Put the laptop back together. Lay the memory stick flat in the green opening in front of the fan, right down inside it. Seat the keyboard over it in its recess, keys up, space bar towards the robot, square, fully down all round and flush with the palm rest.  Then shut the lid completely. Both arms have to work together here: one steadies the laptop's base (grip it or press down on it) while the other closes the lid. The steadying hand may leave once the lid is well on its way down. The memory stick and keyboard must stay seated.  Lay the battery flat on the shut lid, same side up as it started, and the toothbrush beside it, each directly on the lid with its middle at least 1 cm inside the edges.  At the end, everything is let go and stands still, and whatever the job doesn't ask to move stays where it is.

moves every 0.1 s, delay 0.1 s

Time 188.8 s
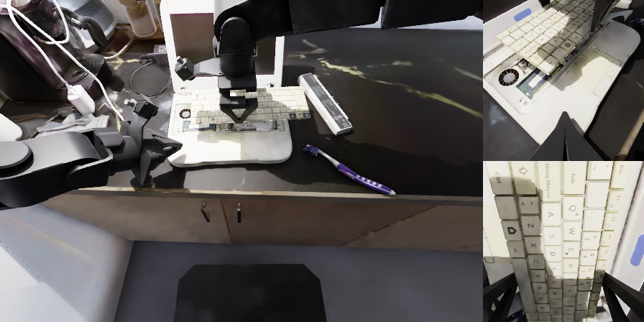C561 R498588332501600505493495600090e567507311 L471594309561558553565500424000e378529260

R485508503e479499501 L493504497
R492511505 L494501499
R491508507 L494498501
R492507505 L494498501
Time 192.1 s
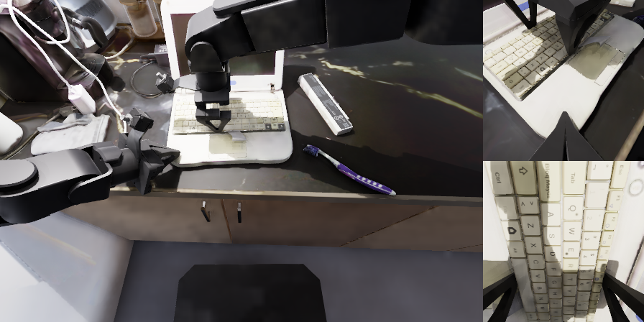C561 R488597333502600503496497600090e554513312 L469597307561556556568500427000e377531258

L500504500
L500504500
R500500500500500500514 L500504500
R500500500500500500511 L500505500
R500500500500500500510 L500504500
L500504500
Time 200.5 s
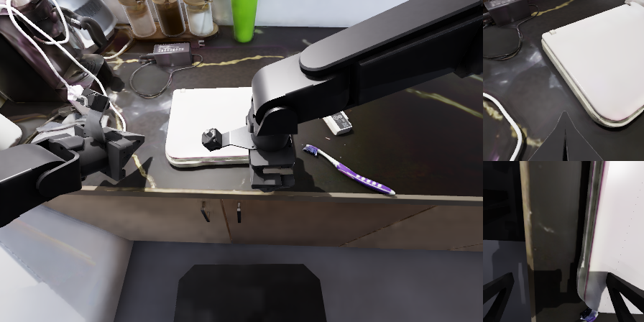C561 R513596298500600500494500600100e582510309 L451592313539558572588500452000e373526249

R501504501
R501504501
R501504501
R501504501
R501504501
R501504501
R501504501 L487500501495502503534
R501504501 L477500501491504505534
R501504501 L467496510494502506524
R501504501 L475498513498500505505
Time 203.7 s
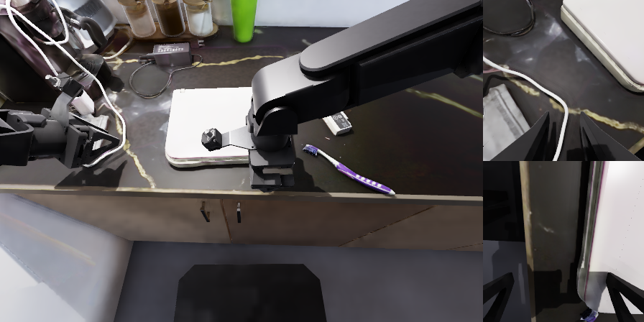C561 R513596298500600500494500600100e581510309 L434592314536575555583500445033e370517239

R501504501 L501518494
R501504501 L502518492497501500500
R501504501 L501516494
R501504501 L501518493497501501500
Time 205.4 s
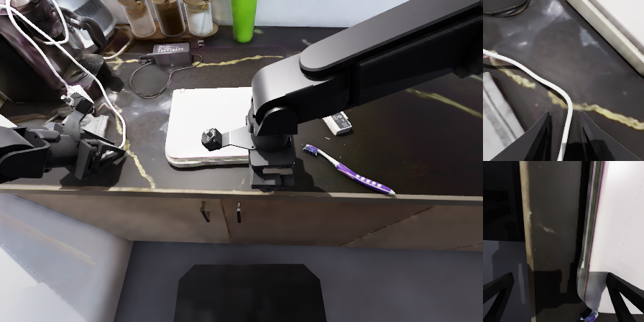C561 R513596298500600500494500600100e581510309 L433601312536577553583500444033e371520242

R501504501
R501504501
R501504501
R502504501
R501504501 L501500499500500500495
R501504501 L501500499500500500495
R501504501 L501500499500500500491
R501504501 L500500500500500500491
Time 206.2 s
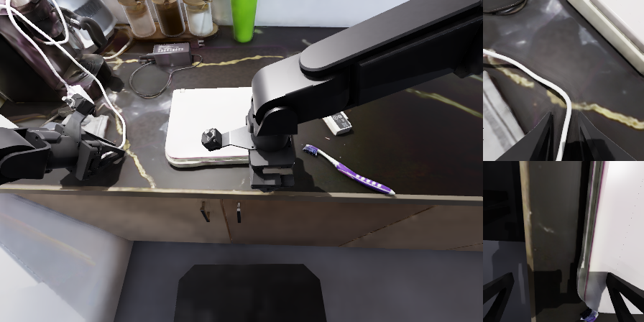C561 R513596298500600500494500600100e581510309 L434602312536577553583500444027e371520242

R501504501 L500500500500500500491
R501504501 L500500500500500500491
R501504501 L501500500500500500492
R501504501 L500500500500500500494
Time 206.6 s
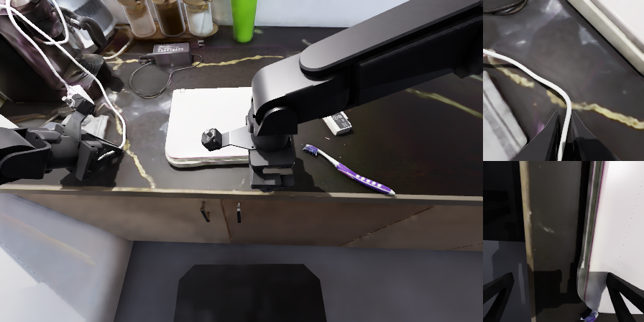C561 R513596298500600500494500600100e581510309 L434602312536577553583500444013e371520242

R501504501 L500500500500500500495
R501504501 L499500500500500500495
R501504501 L499500500500499500495
R501504501
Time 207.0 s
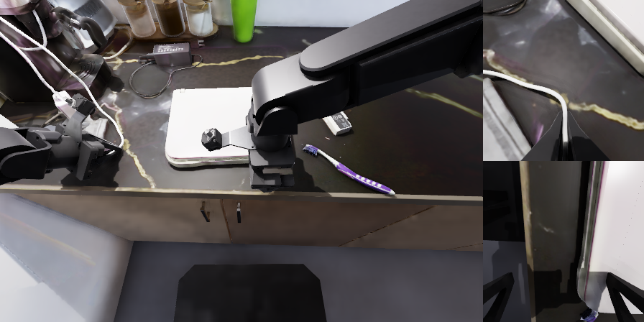C561 R513596298500600500494500600100e581510309 L434602312536577553583500444005e371520242

R501504501
R501504501
R501504501 L500499500500500500506
R501504501
R501504501
R501504501
R501504501
R501504501
R501504501
R501504501
R501504501 L500500503501500501500
R501504501 L500500506502501502500
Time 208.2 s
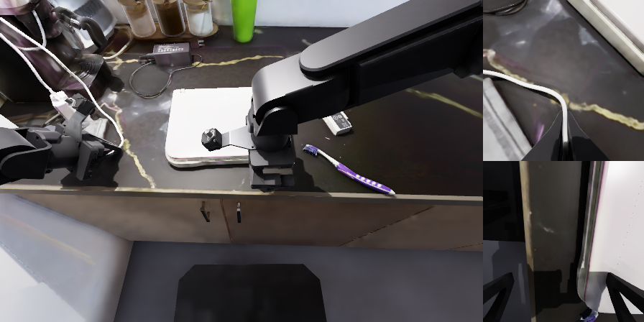C561 R513596298500600500494500600100e581510309 L434602312536577553583500444005e371520242

R501504501 L501500508502502502500
R501504501 L502500507
R501504501 L500500509502501502500
R501504501 L498500511503501503500
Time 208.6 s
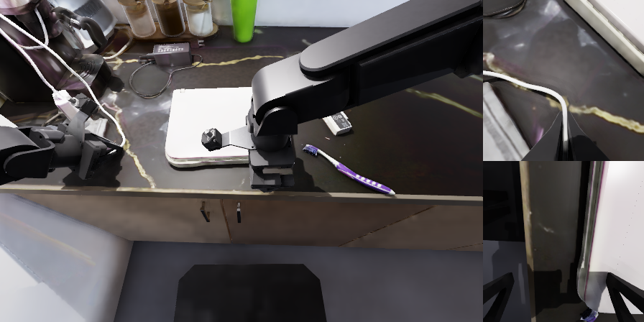C561 R513596298500600500494500600100e581510309 L434602313535577553582502443005e371520243

R501504501 L498500513503501503500
R501504501 L497500511
R501504501 L496500512502499503500
R501504501 L496499514503500503500
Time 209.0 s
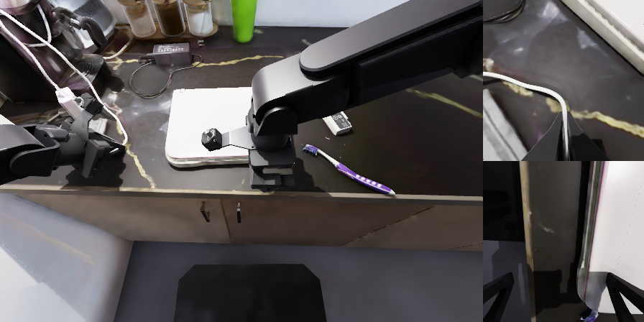C561 R513596298500600500494500600100e581510309 L435602314534577554581505442005e372521245

R501504501 L497499515503501503500
R501504501 L500500500500500500500
R501504501 L500500500500500500500
R501504501
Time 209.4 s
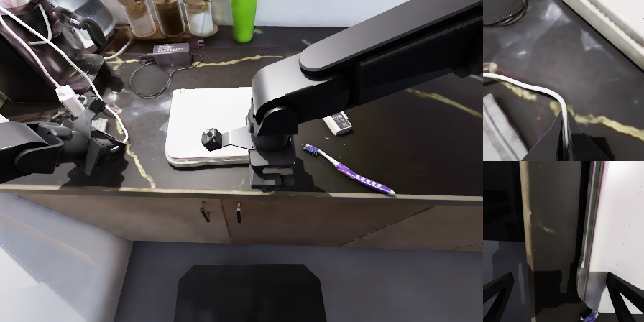C561 R513596298500600500494500600100e581510309 L435603316533577555581507441005e372521246

R501504501
R501504501
R501504501 L499499503501500502500
R501504501 L498498506502501503500
R501504501 L498498506
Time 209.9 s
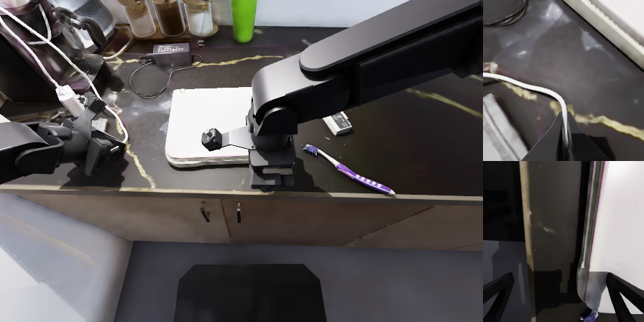C561 R513596298500600500494500600100e581510309 L434603316532577555580509441005e372521246

R501504501 L499498508501500502500
R501504501 L499498511502501503500
R501504501 L499498513503501504500
R501504501 L497498514503500504500
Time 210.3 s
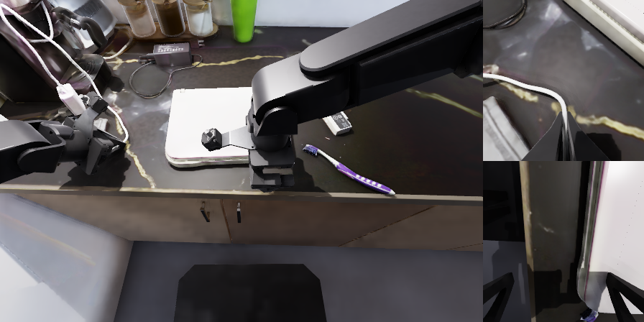C561 R513596298500600500494500600100e581510309 L434603316530578555579512440005e372522247

R501504501 L500500500500500500500
R501504501 L500500500500500500500
R501504501
R501504501
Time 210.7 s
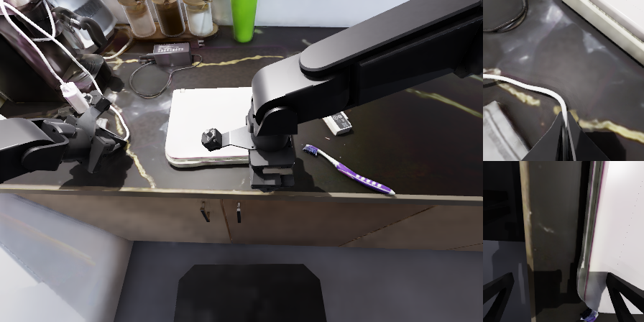C561 R513596298500600500494500600100e581510309 L435603317529578556579513440005e373522248

R501504501
R501504501 L499497502
R501504501 L498495504
R501504501 L500495507
R501504501 L501495509501501500500
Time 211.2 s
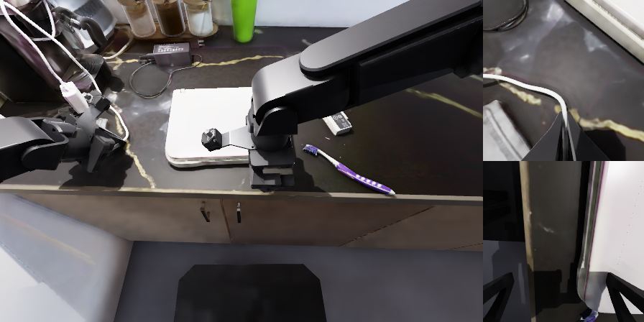C561 R513596298500600500494500600100e581510309 L434602318528579555579514440005e373522248

R501504501 L500496511
R501504501 L500496514501502499500
R501504501 L500496512
R501504501 L499496510
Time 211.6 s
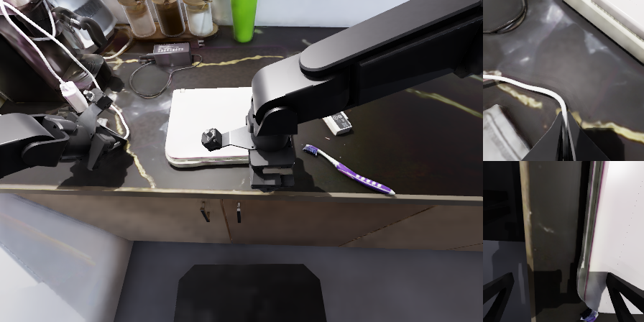C561 R513596298500600500494500600100e581510309 L434603318529579554578513438005e373522248

R501504501 L499496509
R501504501 L499496509
R501504501 L499495509
R501504501 L499496509
R501504501 L499496507
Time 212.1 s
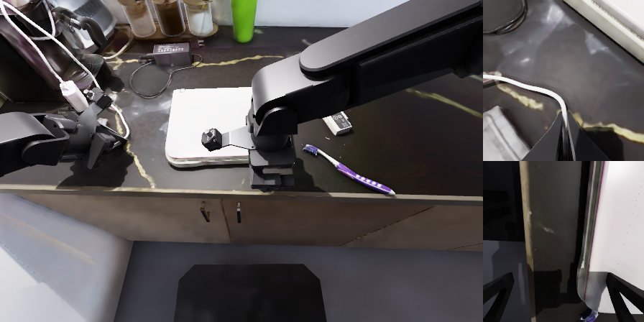C561 R513596298500600500494500600100e581510309 L434603319529579554577513438005e373522249

R501504501 L500496506
R501504501 L500496505
R501504501 L500497503
R501504501 L500497502
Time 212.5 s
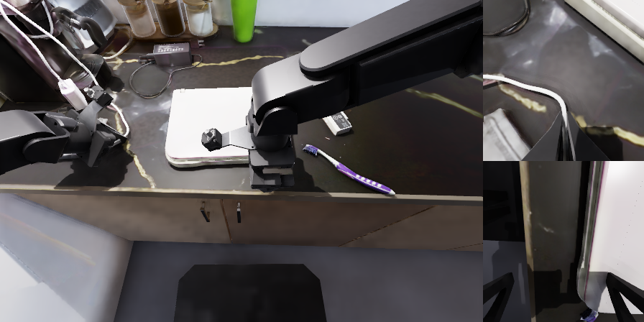C561 R513596298500600500494500600100e581510309 L434602320529579554578514438005e373522249

R501504501 L501498501
R501504501
R501504501
R501504501
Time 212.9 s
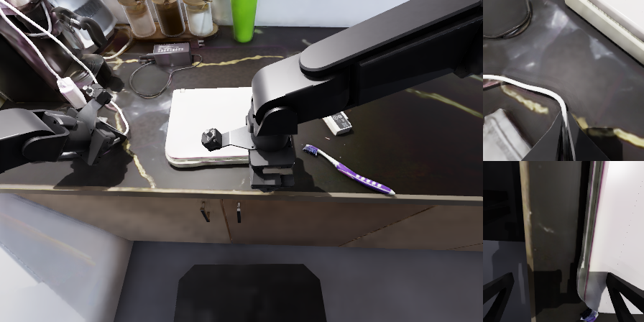C561 R513596298500600500494500600100e581510309 L434602321529578555578514439005e373522249

R501504501
R501504501 L502502500500502500500
R501504501 L504503500500505500500
R501504501 L502504499500504500500
R501504501 L501504500
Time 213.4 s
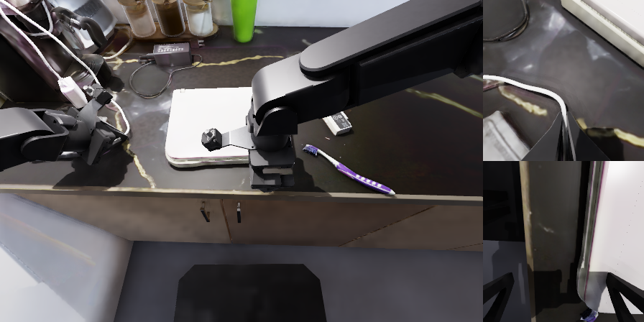C561 R513596298500600500494500600100e581510309 L434602321531578554576513436005e373521249

R501504501 L501503500
R501504501 L501503499
R501504501 L501503499
R501504501 L501503499
R501504501 L501503499
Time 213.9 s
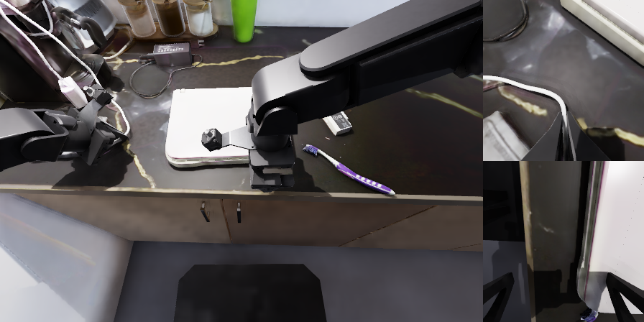C561 R513596298500600500494500600100e581510309 L434602321532578554576513436005e373521249

R501504501 L501503499
R501504501 L501503499500501501532
R501504501 L501503499500501501532
R501504501 L501503498499500500521
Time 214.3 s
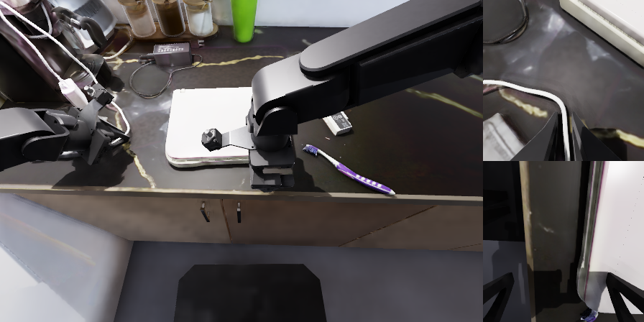C561 R513596298500600500494500600100e581510309 L435602321532578554575514435024e373522250

R501504501 L499503497
R501504501 L499503498
R501504501 L499502498
R501504501 L499502498
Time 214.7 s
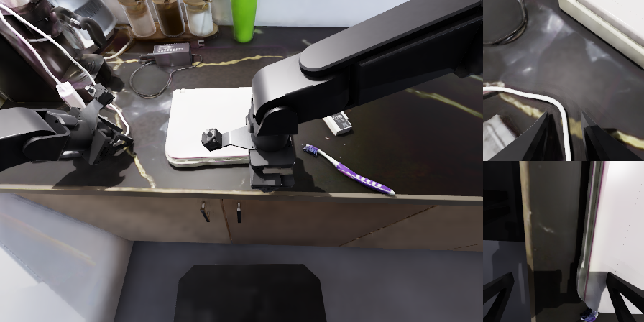C561 R513596298500600500494500600100e582510309 L435602321532578554575514435035e373521249

R501504501 L500502499
R501504501 L500501499
R501504501 L499483497
R501504501 L498464495
R501504501 L511457488
R501504501 L524461482503501499500
R501504501 L526480482501503498500
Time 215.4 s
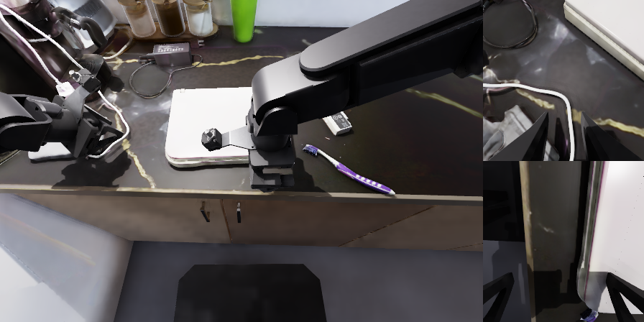C561 R513596298500600500494500600100e581510309 L435593319529579554576515437035e372518245

R501504501 L517488491501503497500
R501504501 L504492499
R501504501 L501493502
R501504501 L501493502
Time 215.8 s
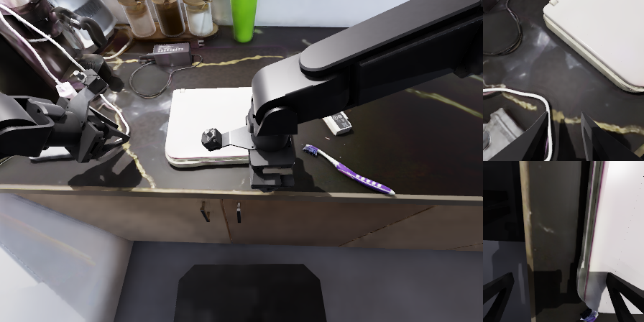C561 R513596298500600500494500600100e581510309 L440591315532579552574513434035e372518245

R501504501 L501494501
R502504501 L501495500
R501504501 L501497499
R501504501 L500498499
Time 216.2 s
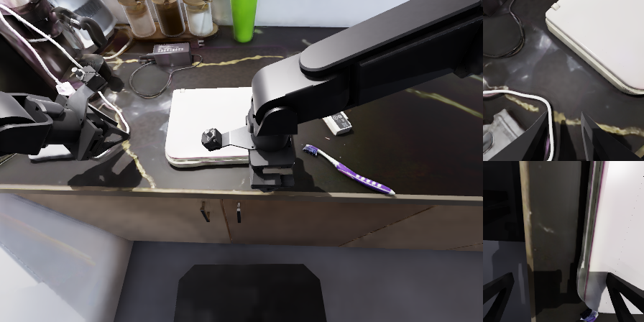C561 R513596298500600500494500600100e581510309 L440589316532578553574514435035e372518245

R502504501
R501504501
R501504501
R501504501
R502504501 L493509504500501500500
R501504501 L487517508500502500500
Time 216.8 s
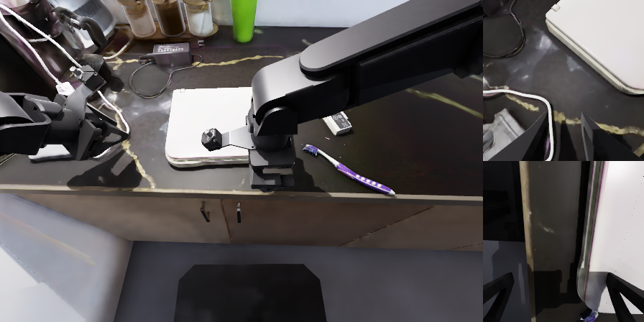C561 R513596298500600500494500600100e581510309 L440589316533578554574513434035e372517244

R501504501 L480524509499502502500
R501503501 L478526508498501503500
R501504501 L484525502496501502500
R501504501 L490523500497500501500
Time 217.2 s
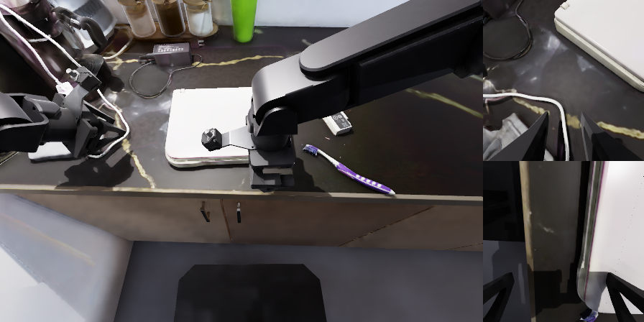C561 R513596298500600500494500600100e581510309 L436592320535576555573515433035e372518244

R501504501 L495522498
R502504501 L498522496497501502500
R501504501 L499520497497501502500
R501504501 L499519498
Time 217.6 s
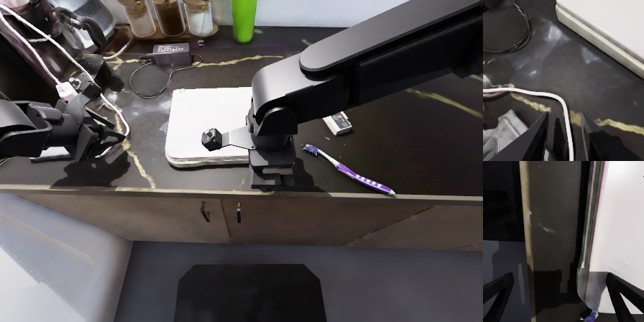C561 R513596298500600500494500600100e581510309 L434596320535576554572515433035e372519245

R501504501 L498520498
R501504501 L497519498
R501504501 L498515499
R501504501 L497513499
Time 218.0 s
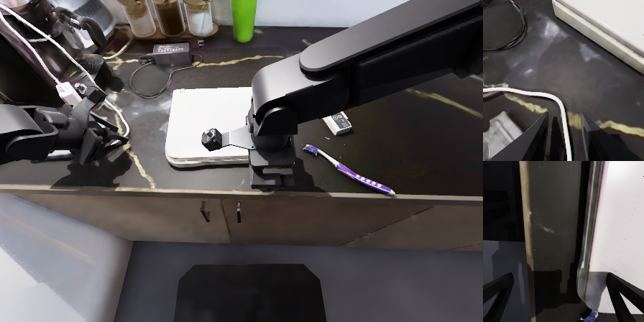C561 R513596298500600500494500600100e581510309 L435599320535577554572515432035e372520246

R501504501 L498512498
R501503501 L498512498
R502504501 L498512498
R501504501 L498511498
R501504501 L499508498
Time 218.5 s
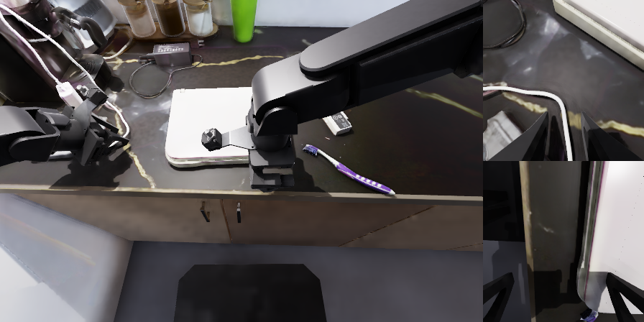C561 R513596298500600500494500600100e581510309 L434600320535577553572514432035e372520247

R501504501 L499504499
R501504501 L500503500
R501504501
R502504501
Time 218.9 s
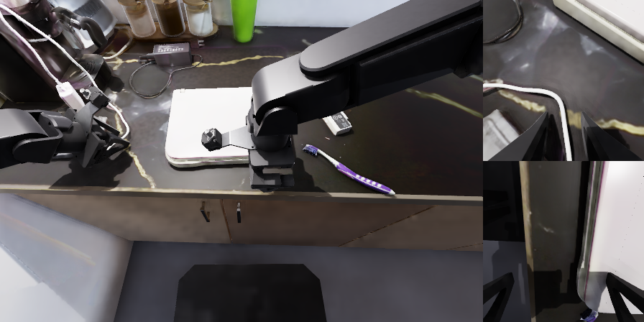C561 R513596298500600500494500600100e581510309 L434602319534578552572514432035e373520248

R501504501
R501504501
R502504501 L500500499500500500495
R502504501 L500500500500500500495
R501504501 L500500500500500500491
R501504501 L500500500500500500491
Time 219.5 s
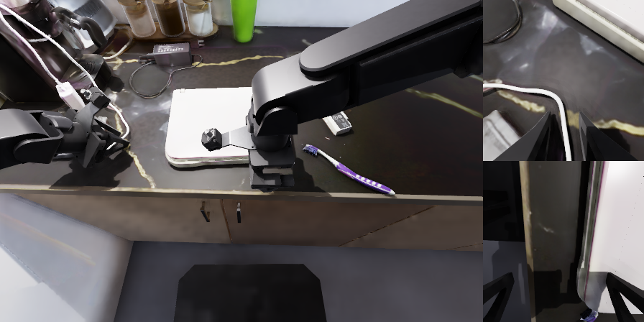C561 R513596298500600500494500600100e581510309 L434602319534578552572514432029e373521248

R501504501 L500500500500500500491
R501504501 L500500500500500500491
R501504501 L500500500500500500491
R502504501 L500500500500500500493
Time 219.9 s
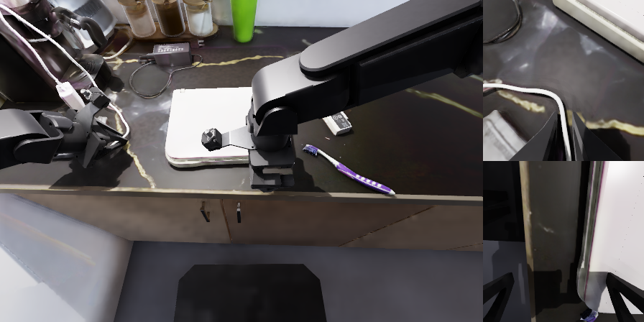C561 R513596298500600500494500600100e581510309 L434602319534578552572514432014e373521248

R501504501 L500499500500500500495
R501504501 L500499500500500500495
R501504501 L500499500500500500495
R501504501 L500499500500500499495
